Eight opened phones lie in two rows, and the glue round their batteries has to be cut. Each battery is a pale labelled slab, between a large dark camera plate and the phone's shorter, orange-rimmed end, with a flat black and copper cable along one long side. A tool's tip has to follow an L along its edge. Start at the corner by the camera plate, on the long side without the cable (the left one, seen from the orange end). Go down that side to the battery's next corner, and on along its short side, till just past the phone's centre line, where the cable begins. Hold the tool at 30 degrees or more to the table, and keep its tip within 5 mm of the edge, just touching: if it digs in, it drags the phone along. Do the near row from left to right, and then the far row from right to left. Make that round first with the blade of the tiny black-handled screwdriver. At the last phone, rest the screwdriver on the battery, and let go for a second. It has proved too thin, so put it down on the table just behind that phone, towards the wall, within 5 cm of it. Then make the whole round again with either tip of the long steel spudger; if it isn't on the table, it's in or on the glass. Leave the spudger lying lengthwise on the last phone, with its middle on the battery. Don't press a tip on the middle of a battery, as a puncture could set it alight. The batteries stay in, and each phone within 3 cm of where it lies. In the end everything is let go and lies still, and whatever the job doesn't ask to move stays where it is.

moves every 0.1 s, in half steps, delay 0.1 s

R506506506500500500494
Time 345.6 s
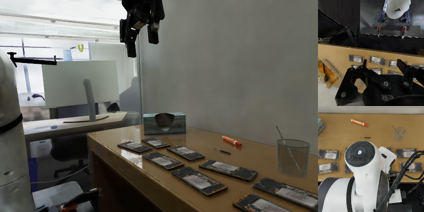C507 R491485372506598480438520576088e386423322

R513510513500502500494
R530526530502508501489
R549540550503514499495
R569558573506526502490
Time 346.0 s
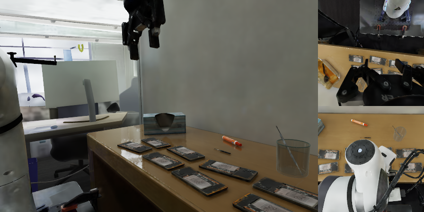C507 R494487374506598480440520578076e389421324

R585572591508536503495
R597578599509546504489
R605580602509554504493
R608582604512564503489
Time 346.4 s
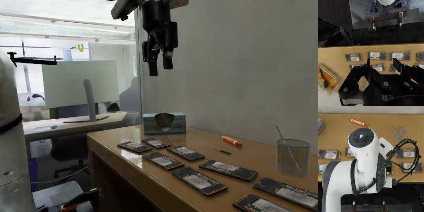C507 R505499387503599483456516589065e403416333

R610582605513570502494
R610582605514576500490
R608580604516578498494
R605582605517582497490
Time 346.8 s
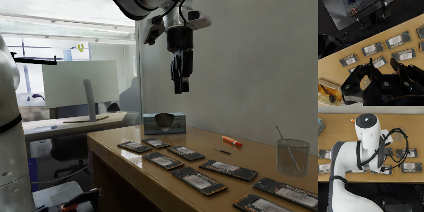C507 R519512401498600490491510599054e422413345

R605582605518582495494
R604584604515584496490
R604586604512584496494
R602588603508580498490
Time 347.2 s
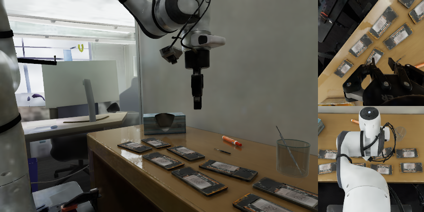C507 R534527416500600498537502593041e441417356

R604590604506578499494
R604594604503572499495
R604596604501568498500
R604602599500560500500
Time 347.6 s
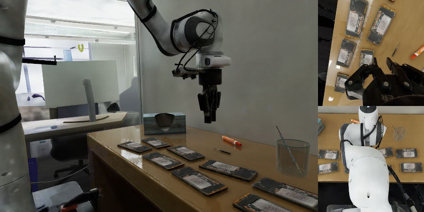C507 R546540430499600501568500573035e458426366

R606606593498554499500
R596600579498542499500
R585594567498534496500
R564572548498522496500
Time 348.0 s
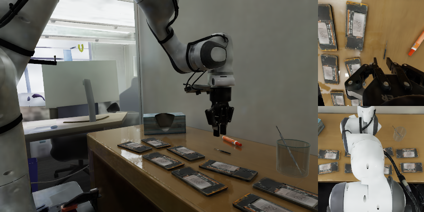C507 R557556441498600500582501557035e470437375

R545552533499514497500
R531526521499508497500
R523506513
R517496507
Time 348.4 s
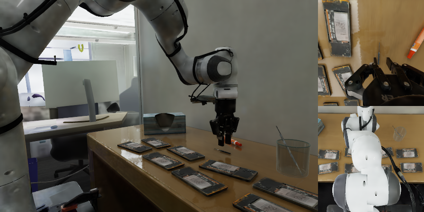C507 R560561443498600500584501554035e474443379

R511494505
R509496504
R508498503
R506498502
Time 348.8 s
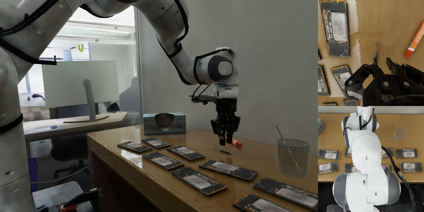C507 R562560444499600501584500554035e474444379

hold
hold
hold
hold
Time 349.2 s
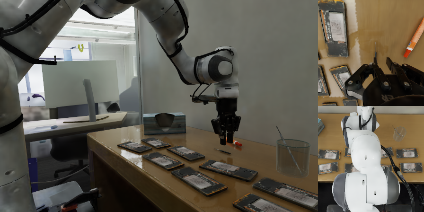C507 R562560444500600500585500553035e475445380

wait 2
R497506498
R496512495
R494520494
R494526491500498500500
R492528490500496500493
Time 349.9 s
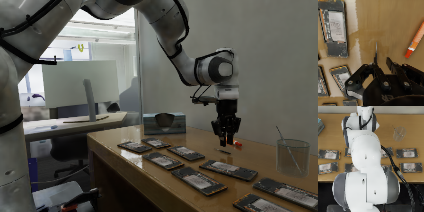C507 R562562443499600500585501553035e475445380

R491528489501496498493
R491524489502496497492
R492520487502494497500
R492516487502494497500
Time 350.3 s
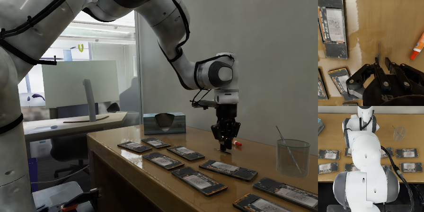C507 R561566443499600499585502553026e476446381

R492512487502494497500
R494510491502494497500
R494508491502494497500
R494506494502494497500
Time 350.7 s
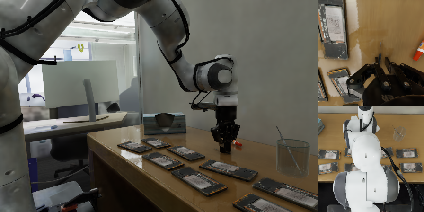C507 R560568442499600499585502553026e476446381

R496506495502494497500
R496508495502494497500
R496508495502494497500
R496510495502494497500
R494512494502494497500
R494512494
R494512494
R494512494
R494512494
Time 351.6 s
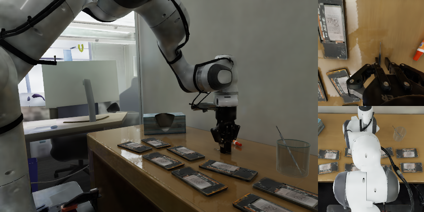C507 R561568442500600499584501554026e476446381

R493510493
R491510492
R491510492
R491510492
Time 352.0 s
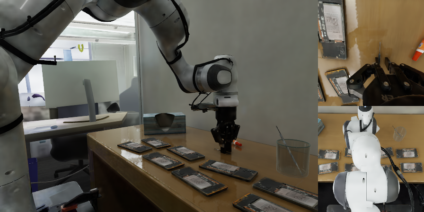C507 R561568442501600500584500555026e476446380

R491510492
R491510492
R491510492
R491510492
R491510492
R491502492
R491494492
R491494492
R491494492
R491498492501498503474
R491500492501498503474
